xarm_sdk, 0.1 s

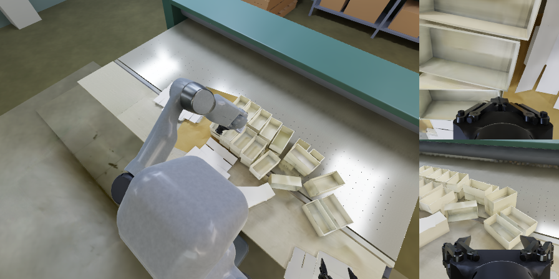R 298 -442 260, 75 33 -57, 39 -92 -1, 89. L 538 307 90, 8 43 -90, -98 -15 -16, 2. Camera 14 -103 1092, 39 34 -86, 67 -75 0
right.set_servo_cartesian([298.0, -442.0, 260.2, -178.9, -55.4, 22.2])
right.set_gripper_position(850)
left.set_servo_cartesian([538.3, 307.1, 90.3, -169.7, 24.1, -77.0])
left.set_gripper_position(21)

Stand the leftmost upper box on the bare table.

left.set_servo_cartesian([536.1, 310.5, 113.5, -169.5, 24.1, -77.0])
left.set_gripper_position(0)
